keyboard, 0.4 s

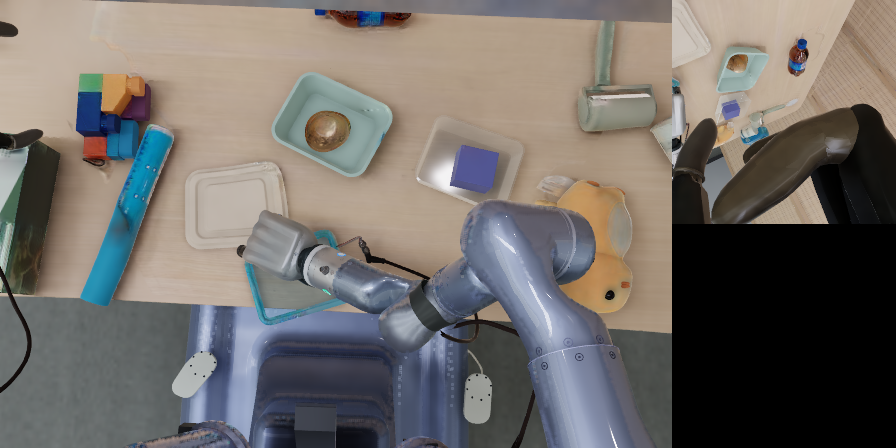R -81 957 82, -6 89 -46, -89 16 42, 104, tips -37 72 132, -43 163 130, -42 76 82, -54 86 64, -63 85 45. L -354 651 259, 70 60 39, -9 -47 88, 100, tips 13 66 138, 25 155 145, 30 82 92, 50 88 87, 55 83 59. Camera 980, 0 99 16, 100 0 0

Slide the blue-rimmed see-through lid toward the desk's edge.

R> a10 f6 s9 q1 L> x1
